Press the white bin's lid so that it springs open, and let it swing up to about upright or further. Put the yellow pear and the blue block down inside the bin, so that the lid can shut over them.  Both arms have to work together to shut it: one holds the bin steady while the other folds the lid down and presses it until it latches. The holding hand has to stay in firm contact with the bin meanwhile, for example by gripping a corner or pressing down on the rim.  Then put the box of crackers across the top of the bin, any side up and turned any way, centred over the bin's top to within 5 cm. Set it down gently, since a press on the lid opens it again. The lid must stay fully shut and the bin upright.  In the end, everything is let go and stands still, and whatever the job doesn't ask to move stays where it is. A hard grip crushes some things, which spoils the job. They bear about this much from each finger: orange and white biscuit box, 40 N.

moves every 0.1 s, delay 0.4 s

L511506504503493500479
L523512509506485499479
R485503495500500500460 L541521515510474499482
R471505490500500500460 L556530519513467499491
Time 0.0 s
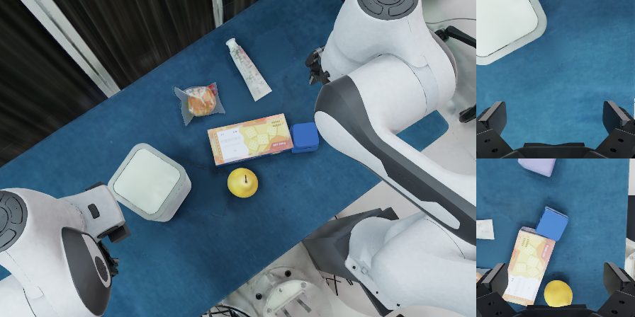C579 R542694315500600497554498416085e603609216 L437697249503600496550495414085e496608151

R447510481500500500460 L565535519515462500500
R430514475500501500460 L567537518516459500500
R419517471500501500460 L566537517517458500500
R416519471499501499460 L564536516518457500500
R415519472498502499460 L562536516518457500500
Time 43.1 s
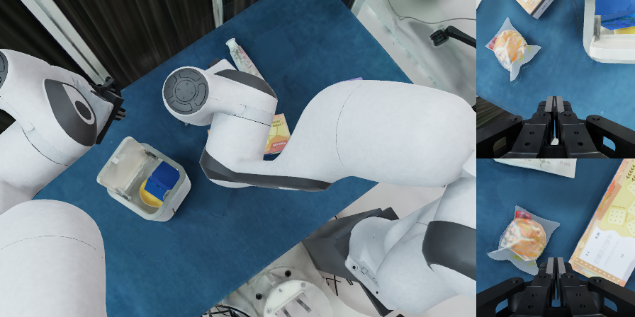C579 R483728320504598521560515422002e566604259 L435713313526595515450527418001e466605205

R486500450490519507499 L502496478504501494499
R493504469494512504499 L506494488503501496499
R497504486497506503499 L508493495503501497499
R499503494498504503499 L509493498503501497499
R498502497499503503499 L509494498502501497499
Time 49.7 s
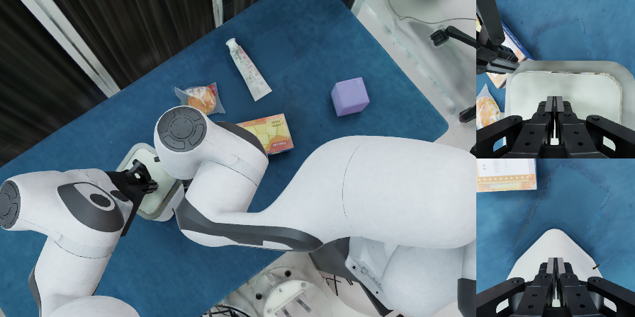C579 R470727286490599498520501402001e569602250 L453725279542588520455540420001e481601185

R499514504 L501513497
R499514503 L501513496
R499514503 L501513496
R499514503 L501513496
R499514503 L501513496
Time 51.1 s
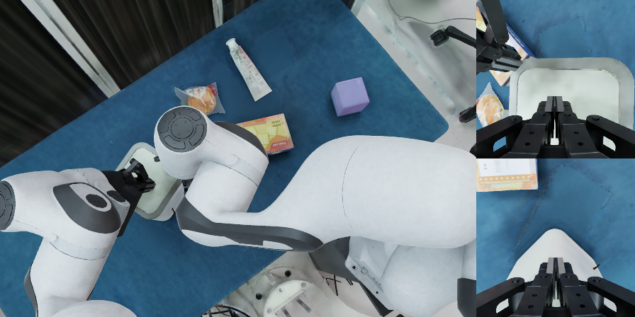C579 R470727286489599499520501402001e569602250 L451720279542588521454541421001e482601183

R499514503 L502495489496500500499
R499514503 L501494491
R499514503 L500494494
R499514503 L500496496
R499514503 L500498498
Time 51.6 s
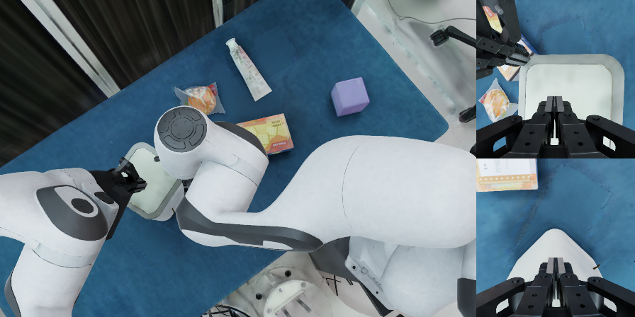C579 R470727286489599499520501402001e569602250 L449714278541589521454540421001e485601179

R499514503
R499514503 L501502499
R499514503 L501503500
R499514503 L500503500
R499514503 L500502501
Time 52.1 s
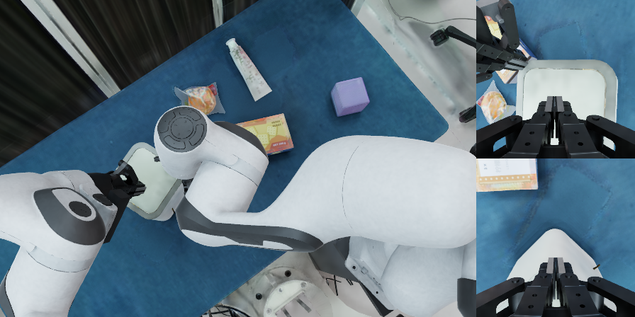C579 R470727286489599499520501402001e569602250 L449712276541589520454539420001e487601178

R499514503
R499514503
R499514503
R499514503
R500505502
R500495501
R504482502499499498540
R508468503499499498540
R529476514499498499540 L510498514498495502540
R548489525499498501535 L522496527496490503540
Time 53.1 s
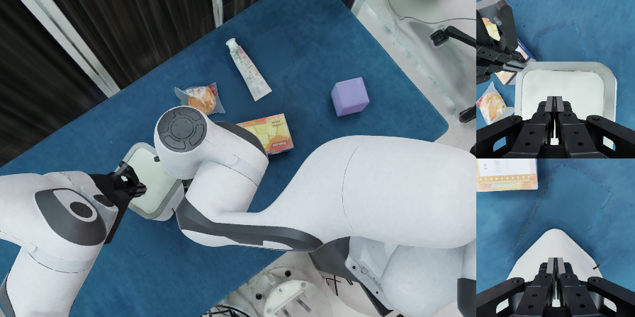C579 R470727286489599499520501402001e570602250 L449713275541589520454539420001e487601178

R566506534499497502526 L540495546492481506540
R578520537499497501516 L554493562489475508535
R579525536499496502507 L559507567487469510526
R555516523500496503500 L544510551490476507518
R552515522500496503500 L536522547489475506510
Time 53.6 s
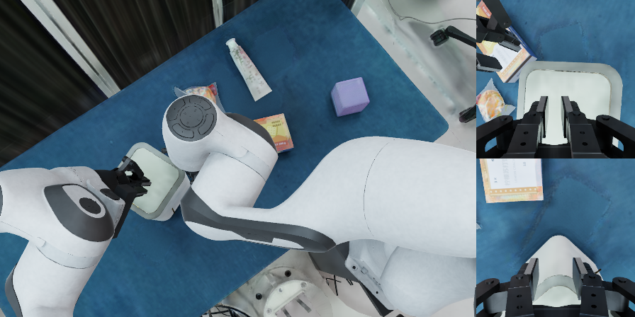C579 R477723290490599498520500402036e574601247 L452713278538591519457535417018e488601178

R531506513501496503500 L520521534492480503500
R540511519500496503500 L514540532490475505500
R529506514500496503500 L508536524492481503500
R541512521500496503500 L509549523491478504500
R530507516500497503500 L508542520493482502500
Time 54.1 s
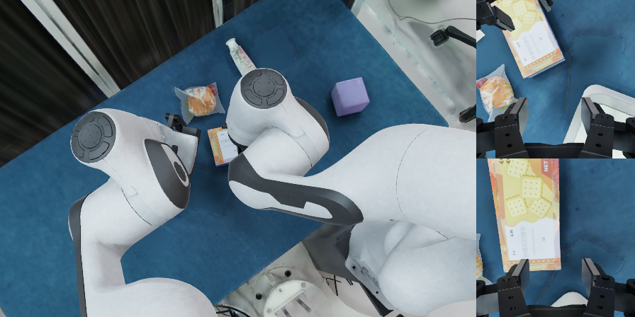C579 R501733302490599497520499402048e580601246 L471715296520597515482519403048e489601185

R541512521500496503500 L506551518493480503500
R550517527500496504500 L505559515492479503500
R556521530500496504500 L503557513493481503500
R558523531499496503500 L504552511494484501500
R547520526499496502500 L503536511496489499500
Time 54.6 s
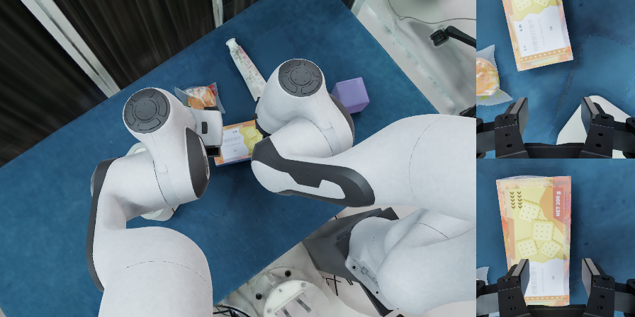C579 R514738309488599497522500402048e582601247 L475729301509599508505507400048e480603199

R534516521500496502500 L500521510498493499500
R518510514500497501500 L498509509500496500500
R507506508500497501500 L497503508500497501500
R500502505500497501500 L497501506
R498500504500497501500 L497501505
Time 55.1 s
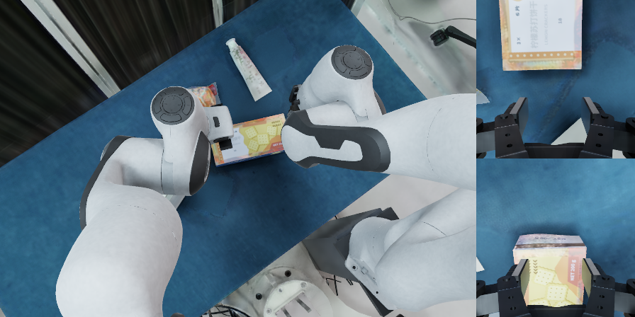C579 R534745318485599496523500403048e584601251 L477745303504600501523500403048e468608213

R498499504500497501500 L498502503
R498499504500497501500 L498502502
R498499504 L499502501
R498499504
R498500503
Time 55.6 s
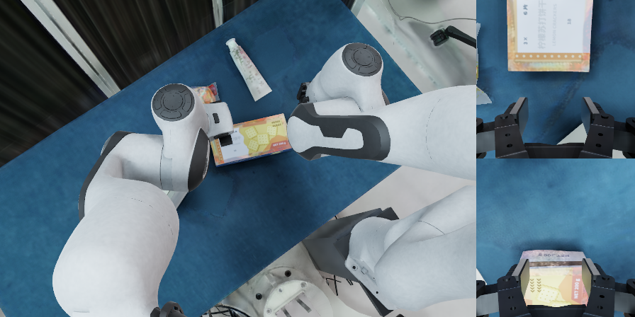C579 R538747320485599496523500403048e583601254 L476746305504600501525500403048e467609215

R498500502
R498501500
hold
hold
hold
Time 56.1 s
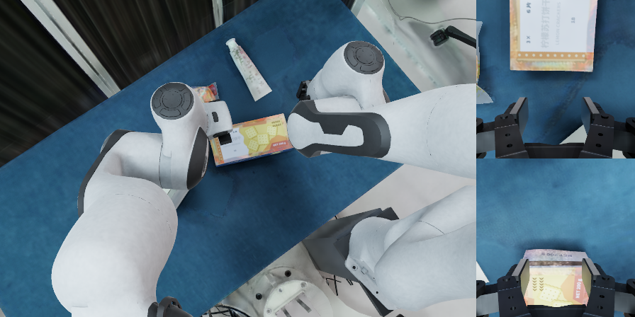C579 R538747321484599497525501403048e583601254 L476747305504600501526500403048e466609216

hold
hold
hold
R500512499 L501512500
R500525499500501500500 L502525501500501500500
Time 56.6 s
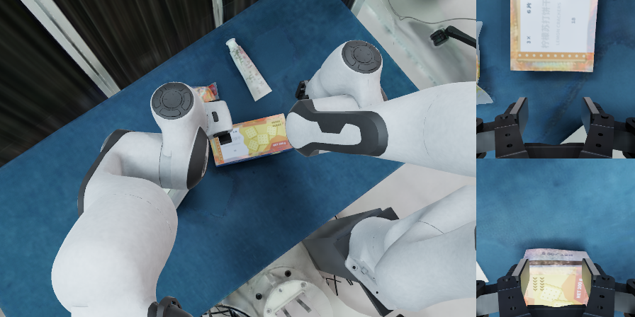C579 R538747321485599496526500403048e582601256 L476747305504600501526500403048e466610216

R500537499 L504538502
R502546501501501499500 L506546505501501498500
R500544503 L509545508502501497500
R498540505501500497500 L511540510502501497500
R493527505502499497500 L513526511502500498500
R490516504502499497500 L514514512
R489508503502499498500 L513505512503499499500
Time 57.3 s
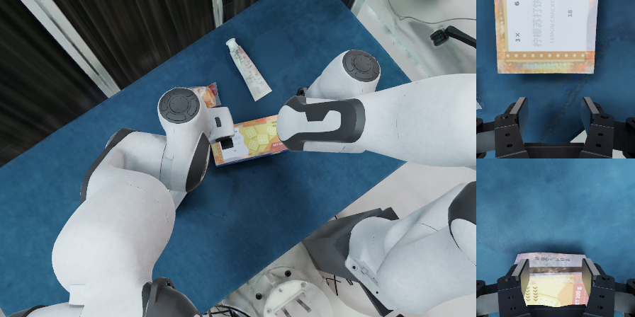C579 R537755319481598495523499403048e575603262 L476755304502600499524499403048e464613221

R489503502 L512501511503500499500
R490501502 L510500509503500499500
R490500501 L510501508503500499500
R491500501 L510501508503499499500
R491500501 L510500508503499498500
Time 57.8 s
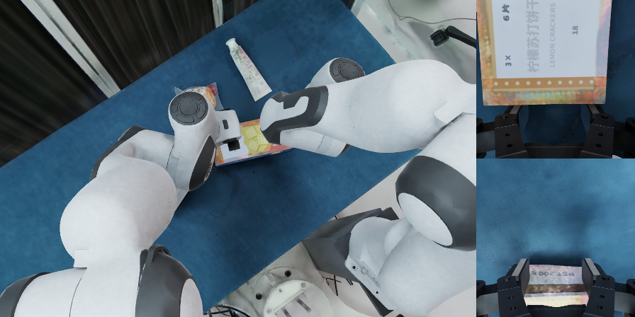C579 R535763319483598494524498403048e565606270 L480763305503600498523497403048e462618228

R491498501 L510498508503499498500
R491496501 L510496508503500498500
R491489500 L510490508503500498500
R491483500 L510483507503500498500
R492474500 L510475507502500498500
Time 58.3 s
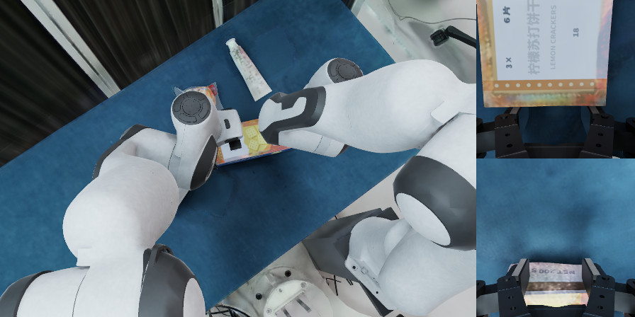C579 R534764319484598494525498403048e564606270 L480763306502600498524498403048e463618228

R492466498 L510467505502500498500
R493470494 L510470503
R494476491 L510477501
R494483489 L510485499501501498500
R495489489 L512491498501501497500
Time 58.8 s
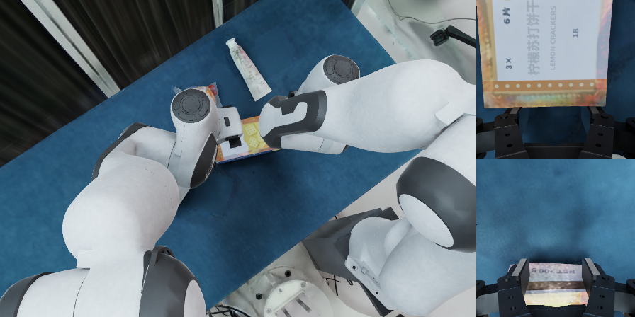C579 R534762321486599495525499403048e566606269 L480761307502600499524499403048e463617228

R495491490 L512494497501501497500
R495492490 L512494498501501496500
R494492491 L511494498501501497500
R493492493 L510495500
R493494495 L509495501
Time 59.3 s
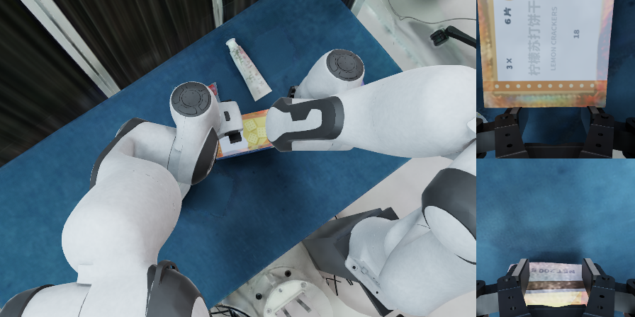C579 R533757322485599496524500403048e571604265 L480756308501600500525499403048e465615225

R493495496 L509496501
R493496496 L510497502
R493496496 L510497502
R493496496 L510497502
R493496496 L509497502
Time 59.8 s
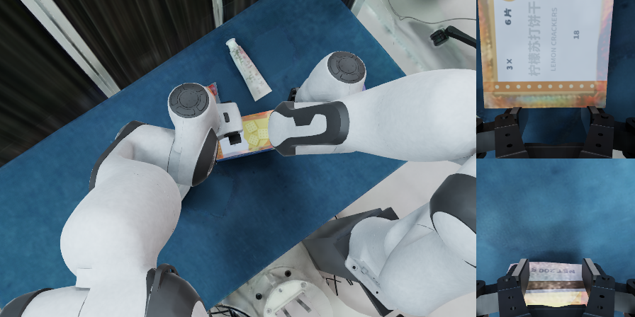C579 R534756320485599496523500403048e573603263 L480756307503600499524499403048e464614224

R493496496 L509497502
R493496496 L509497502
R493496496 L509497502
R493496496 L509497502
R493496496 L509497502
R493489496 L508490501
R492483496 L506484501
R491471495 L505472500
R490462494 L504462500
R489448493 L503449498
R488439491 L502440497
R486432489 L499434495
R484429488 L498432494
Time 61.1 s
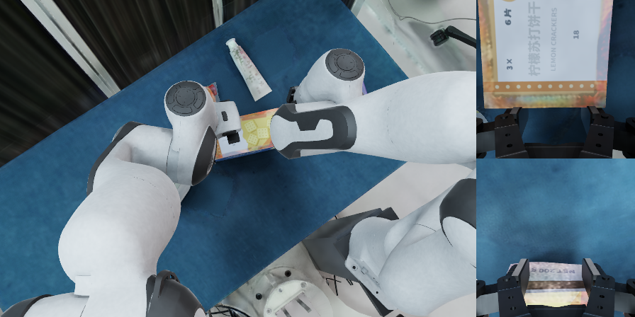C579 R533753320486599496524499403048e576602260 L480752307504600499524498403048e465612221

R478431486 L492435491
R472435484 L487438489
R462444480 L477447484
R455452477 L470455480
R449466476 L465469478
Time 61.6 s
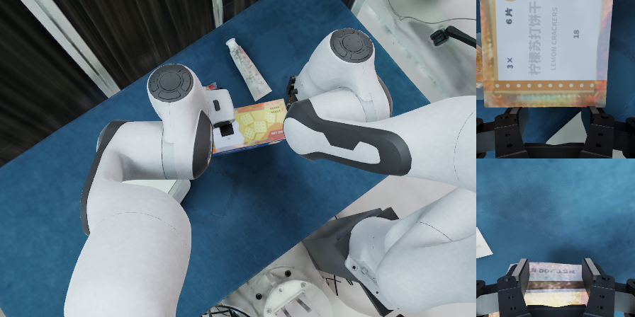C579 R530736319485599494524498403048e589601246 L477735306504600498524497403048e472606209

R446477475 L462479477
R452487478 L469488480
R452494478 L469494480
R450498479 L468497479
R452500482 L471498481
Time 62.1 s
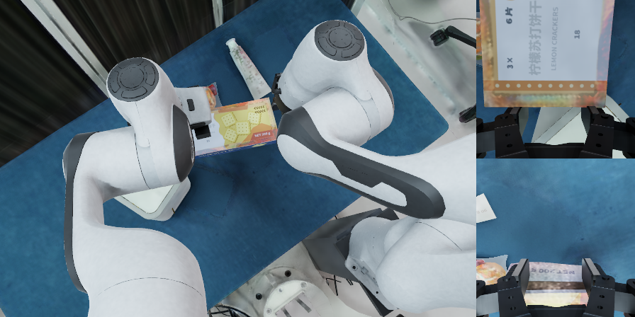C579 R520716312485599496524500403048e599603232 L467716300503600499523498403048e482602194

R448502482 L467498480
R445503482 L465498479
R448503484 L468498481
R445504484 L466498480
R443504483 L464499479
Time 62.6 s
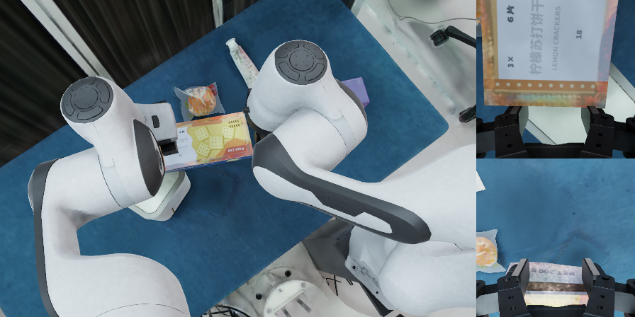C579 R506712303486599497524501403048e597603233 L452714292503600499523498403048e484601189

R447504485499501503500 L467499480
R444505484499501503500 L465499479
R442506482499501503500 L463500478
R446505484499502503500 L466500480
R451512487499501503500 L471507483
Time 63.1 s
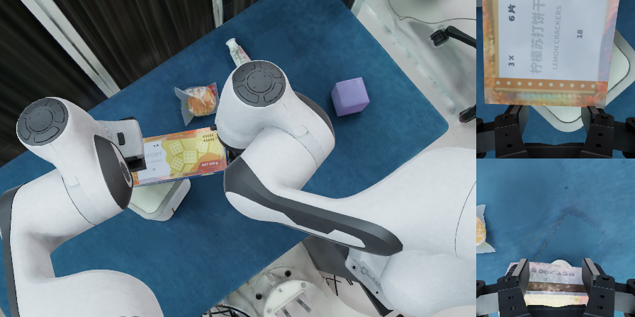C579 R493713295487599497525500403048e591601237 L438714285504600499523498403048e483601188

R456519491499501503500 L477514486
R466522496499501503500 L486519492
R473523500 L492521498
R477519502 L496520501
R479514503500501503500 L497517503
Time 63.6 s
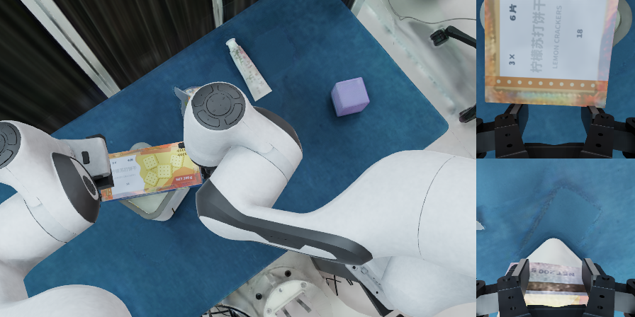C579 R480714288487599497524500403048e583601241 L426715277505600500524499403048e482601187

R480508502500500503500 L497512503
R480504502501500503500 L497509503
R486502504501500504500 L492506502
R491501505501500504500 L487505501
R497499506501500504500 L481503499
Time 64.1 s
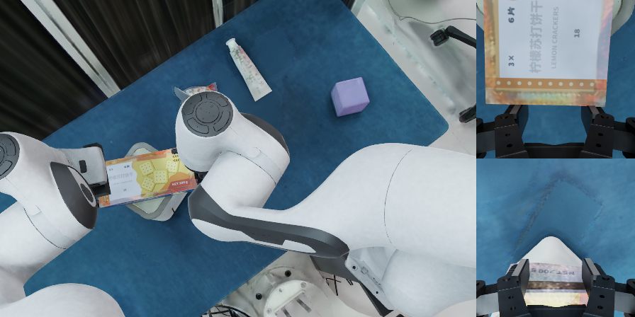C579 R478721287487599496524499403048e578601245 L424720275505600500524498403048e480601188

R504498508501500503500 L475502497
R511484509501500503500 L469487497
R518470510501500503500 L466472496
R530460512 L457462493
R541455513 L451455488
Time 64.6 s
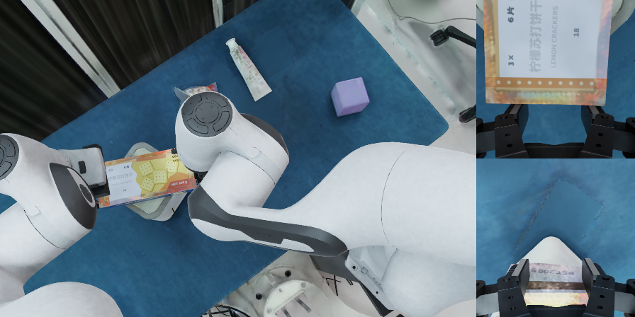C579 R477721287487599496524499403048e578601245 L423721275506600500524499403048e479601189

R549455514 L446454483
R553458514 L444454481
R540472510 L458469484
R526486507 L472482488
R513499504 L484494491
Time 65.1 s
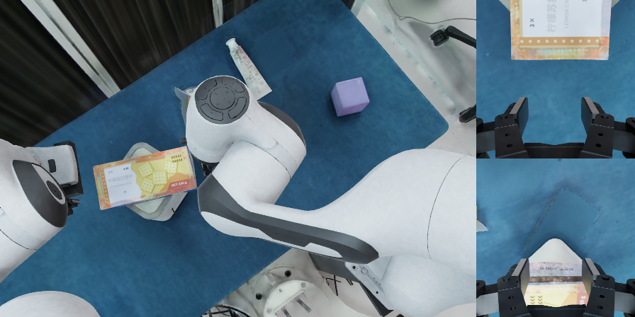C579 R484710290486599497523500403048e587601239 L413711275505600502524501403048e478601188

R507506503 L490500492
R504508504 L491502492
R503507504 L490502493
R501505505 L491501494
R499503504 L492501496
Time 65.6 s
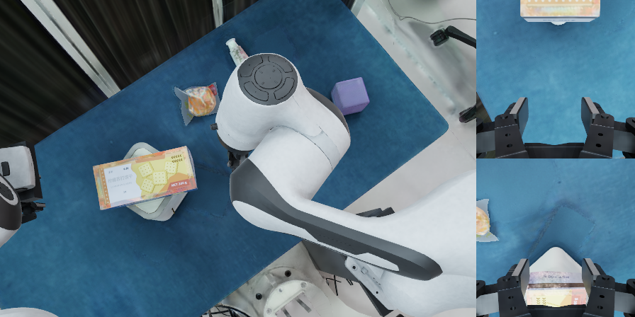C579 R495699292485599497523501403048e599604230 L403701272505600503524502403048e478601187

R498501503 L495500499
R496501502 L498500501
R497501501
R497501500
R498501500
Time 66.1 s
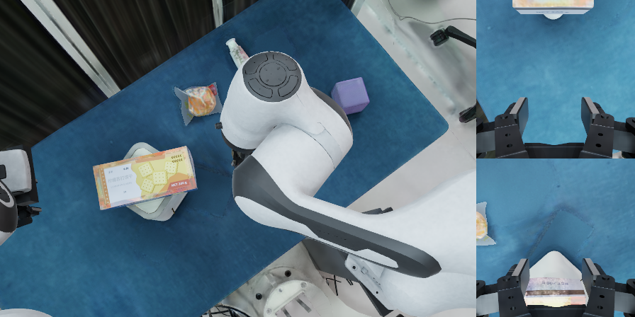C579 R496701293485599496524500403048e599604230 L401701270504600501524500403048e477601187

hold
hold
hold
hold
hold
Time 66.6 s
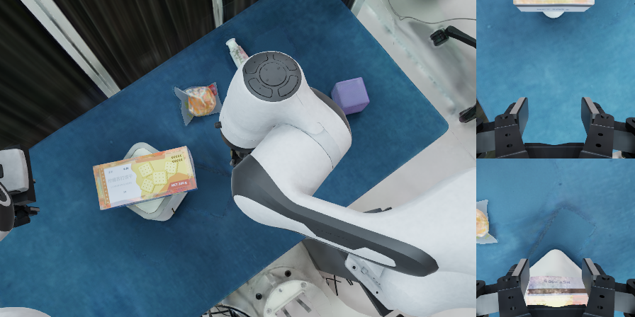C579 R496701293484599497524500403048e599603230 L400701270504600500524499403048e476601188

hold
hold
hold
hold
hold
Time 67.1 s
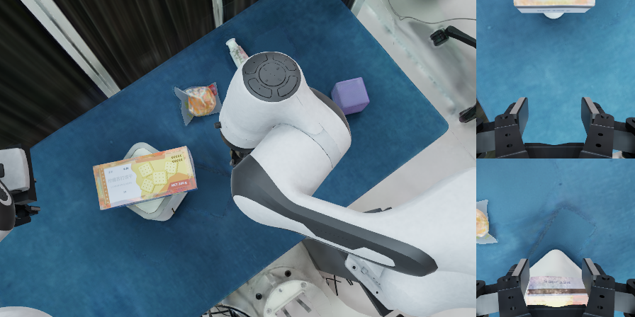C579 R496701293484599497524500403048e598603230 L400701271504600500523499403048e476601188

hold
hold
hold
hold
hold
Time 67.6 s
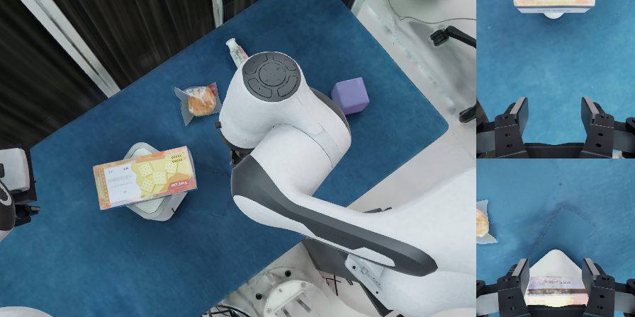C579 R496701293484599497524500403048e598603230 L400701271504600500523499403048e476601188

hold
hold
hold
hold
hold
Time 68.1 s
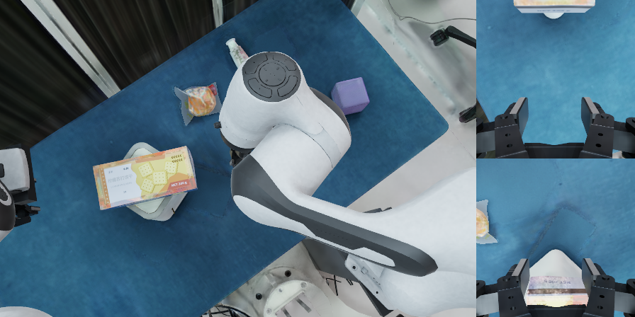C579 R496701293484599497524500403048e598603230 L400701271504600500523499403048e476601188

done
